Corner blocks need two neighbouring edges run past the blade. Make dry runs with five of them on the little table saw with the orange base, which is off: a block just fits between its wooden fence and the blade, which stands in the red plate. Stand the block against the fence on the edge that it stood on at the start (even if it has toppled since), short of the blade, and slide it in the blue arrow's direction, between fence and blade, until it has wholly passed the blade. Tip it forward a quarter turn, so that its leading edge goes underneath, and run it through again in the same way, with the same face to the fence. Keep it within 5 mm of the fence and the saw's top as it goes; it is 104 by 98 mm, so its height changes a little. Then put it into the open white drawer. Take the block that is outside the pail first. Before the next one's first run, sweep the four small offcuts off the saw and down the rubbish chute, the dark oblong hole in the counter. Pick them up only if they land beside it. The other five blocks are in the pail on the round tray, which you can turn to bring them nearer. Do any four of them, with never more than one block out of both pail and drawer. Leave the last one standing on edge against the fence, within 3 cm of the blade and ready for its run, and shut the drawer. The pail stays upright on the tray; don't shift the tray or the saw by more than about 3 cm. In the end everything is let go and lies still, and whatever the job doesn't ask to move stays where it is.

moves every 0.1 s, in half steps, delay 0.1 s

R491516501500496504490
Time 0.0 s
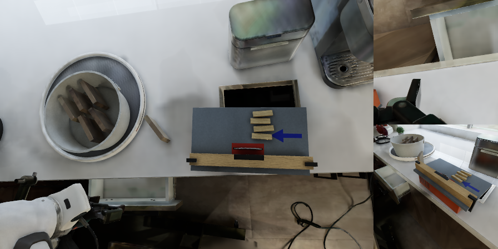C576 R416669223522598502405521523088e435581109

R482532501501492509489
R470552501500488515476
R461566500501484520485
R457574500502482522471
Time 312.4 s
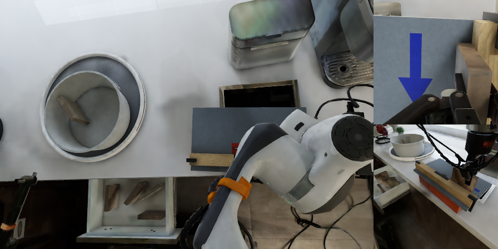C576 R548681259504600501498501400017e469586170

R494500500
R489500500502506501490
R485500500
R482500501
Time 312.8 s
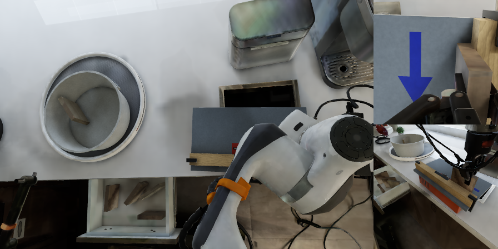C576 R548681258504600501497502400017e468586170

R478498502
R473498502
R471498503
R467498502
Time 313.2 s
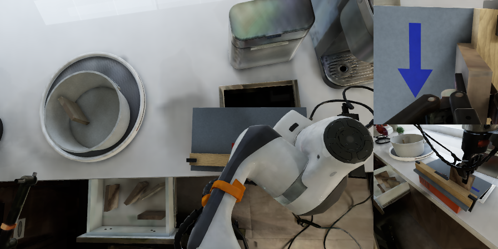C576 R544681259504600502496502400017e467585169

R464498503
R464498503
R462498502
R463498500
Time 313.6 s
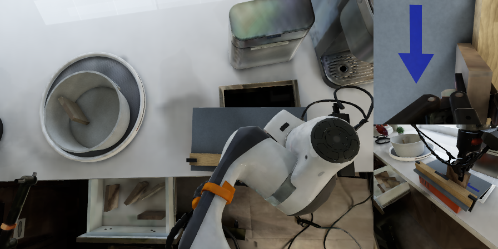C576 R540681259503600502496502400017e465584167

R463498500
R463498500
R461498500
R461498500
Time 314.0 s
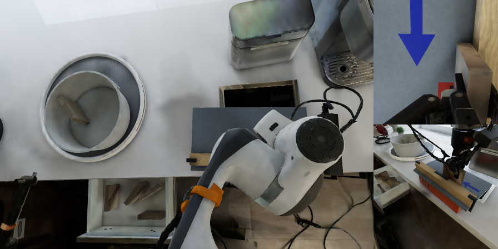C576 R534681259502600503496503400017e463582166

R461498500
R461498500
R461498500
R461498500
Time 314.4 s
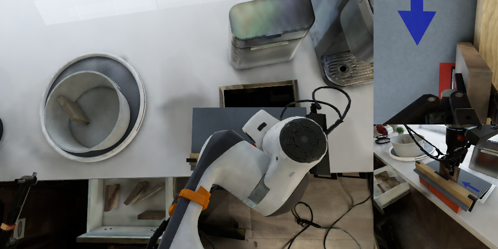C576 R527681260502600503496503400017e460581164

R461498500
R461496500
R461498500
R464498498498500495490
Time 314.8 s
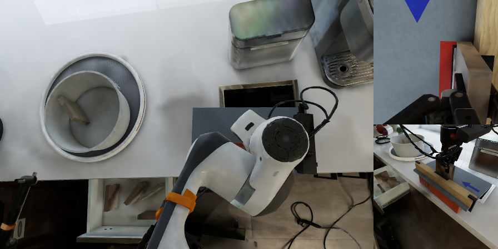C576 R520681260502600503496503400017e458580161

R464498498
R466496499498500495490
R466496499498500495490
R465498501498502495490
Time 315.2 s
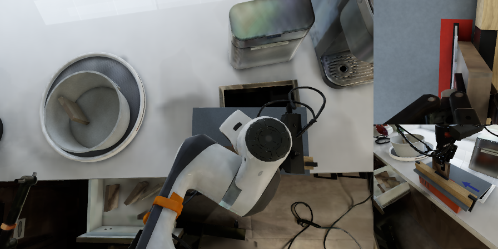C576 R514681260501600503496503400017e456579160

R465496501498502495490
R465498501498502495490
R463498500498500495490
R466496499499500493490
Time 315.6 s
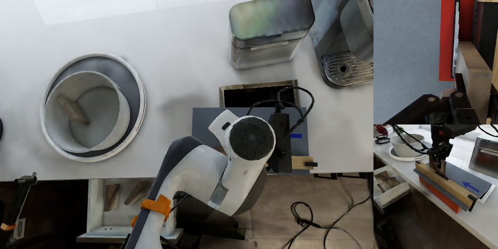C576 R508681261501600502496503400017e454578158

R466496499499502493490
R463496500499502493490
R463498500
R465496501
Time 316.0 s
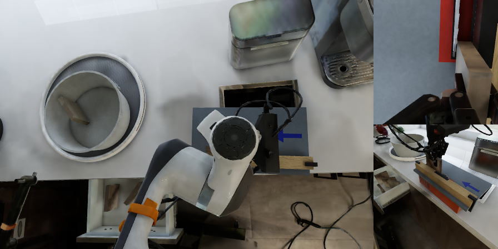C576 R501681261502600502496502400017e452578156

R468498500
R473496502
R480496503
R488496502
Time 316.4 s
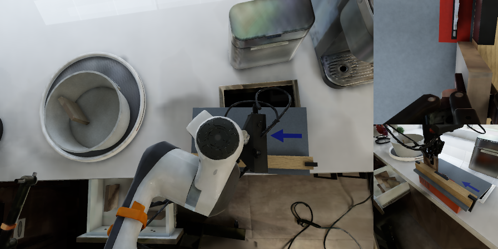C576 R495681261502600502496502400017e451577155

R491496501
R491496501
R488496502
R492496503
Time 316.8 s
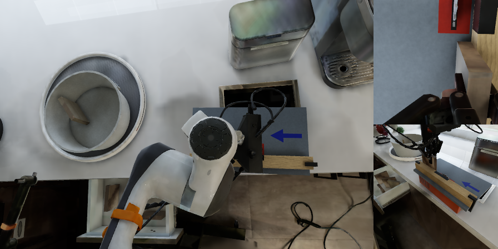C576 R493681261502600502496502400017e450577154

R494496504
R497494507500500494490
R500494506500500494490
R502494505
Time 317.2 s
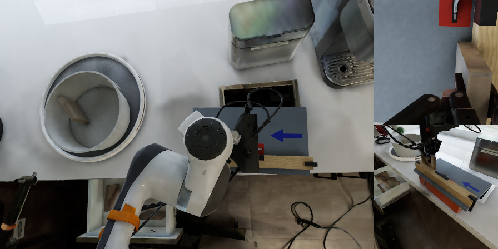C576 R492681261502600503496503400017e450577153

R505494504
R505494504
R505494504
R505494504
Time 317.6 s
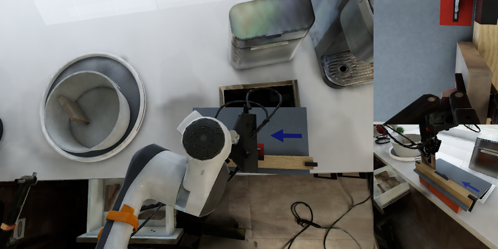C576 R491681261503600503496503400017e449577153

R506496502
R506498502
R506498502
R504498501
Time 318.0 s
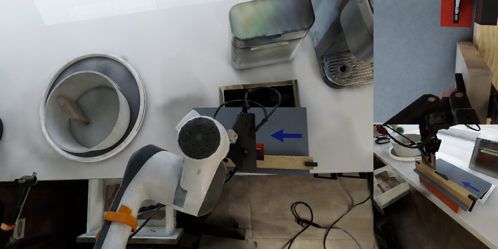C576 R492681261505600503496503400017e449577153

hold
hold
hold
hold
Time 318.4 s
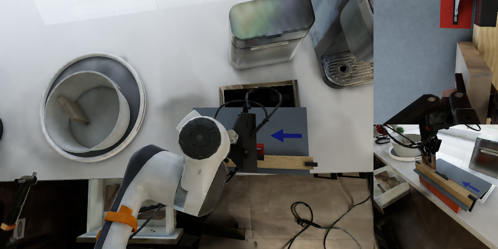C576 R492681261505600503496503400017e449577153

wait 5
R500506500499500504490
R500510500499500508490
R500510500499500508490
R497510501500498506490
R497508501500498506523
